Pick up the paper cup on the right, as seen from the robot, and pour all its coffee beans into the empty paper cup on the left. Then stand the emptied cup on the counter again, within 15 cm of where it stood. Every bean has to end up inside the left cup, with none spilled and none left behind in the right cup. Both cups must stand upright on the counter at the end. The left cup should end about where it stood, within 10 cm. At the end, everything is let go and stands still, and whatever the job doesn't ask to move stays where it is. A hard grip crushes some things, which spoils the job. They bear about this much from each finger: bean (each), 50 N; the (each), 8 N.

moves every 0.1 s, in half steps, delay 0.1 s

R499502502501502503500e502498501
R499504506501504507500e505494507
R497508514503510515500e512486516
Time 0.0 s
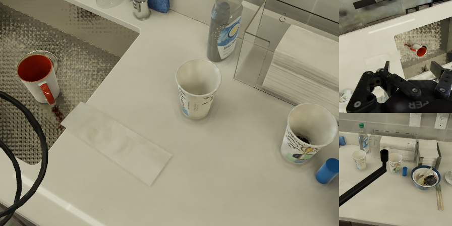C560 R436609317493596527430477567084e350547220

R494514524506518526500e521476528
R495516534509526537500e532468538
R500518541512532545500e542458553
R510516549514540553500e551452565
R522514555513548560500e562446578
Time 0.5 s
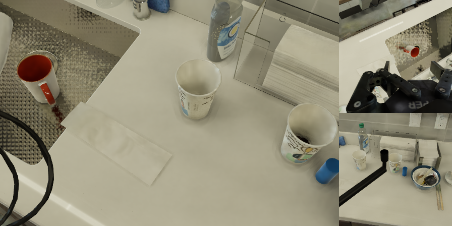C560 R433612322480592533444461573084e354544224

R537512561512554566500e573444591
R553514566511558570500e586446600
R570514568511564575500e596450608
R589518567512568577500e605456613
R608520564511574579500e612464616
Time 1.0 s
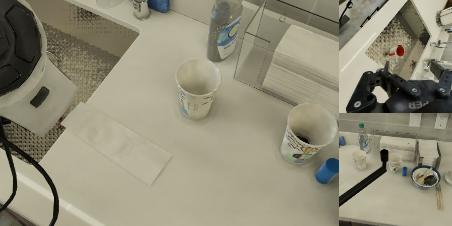C560 R437616333460574553493439579084e366536237

R629526555513576580500e618476618
R649532545513578580500e623486616
R667540533512580577500e629498614
R683550516513580576500e630510613
R695558498513582571500e630522608
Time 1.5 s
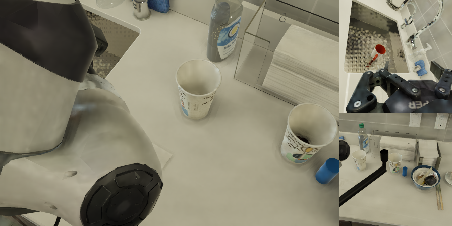C560 R460623342465548580559445559084e384532254

R704568478516582566500e632534600
R705578460516580562500e630544592
R701582442516576554500e625552587
R696586426514574549500e619560582
R687586414514570542500e612566574
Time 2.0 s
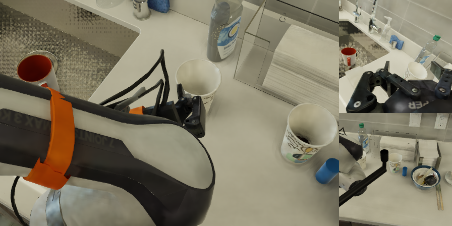C560 R496637335499532595595472510084e405537270

R672584403515566536500e606570565
R657578397516560529500e597570556
R640572395514554524500e589570547
R623562397512548520500e577566538
R604552407512540516500e565560531
